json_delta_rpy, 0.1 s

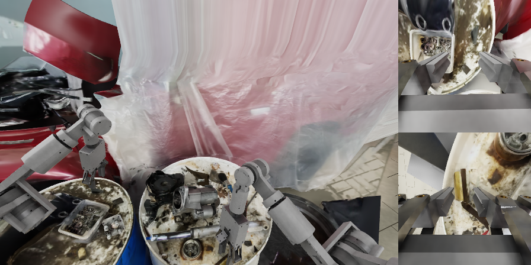R 400 -85 28, -22 10 -97, 87 47 -14, 36. L 644 449 152, 2 23 -97, 99 -17 -2, 53. Base. Camera 102 2 786, 82 1 -58, 1 -100 -1

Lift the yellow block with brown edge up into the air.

{"right": {"position": {"x": -0.6, "y": -1.3, "z": -2.4}, "rotation": {"roll": -0.2, "pitch": 0.2, "yaw": 0.1}, "grip": 0.51}, "left": {"grip": 0.73}}
